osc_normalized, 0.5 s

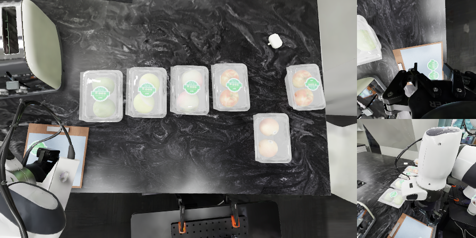R 401 461 122, 4 4 -100, -95 31 -3, 68. Camera 461 173 700, 12 -11 -99, -6 -99 11

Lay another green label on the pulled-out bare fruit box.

[-0.061, 0.279, -0.301, 0.000, 0.050, 0.200, -0.56]
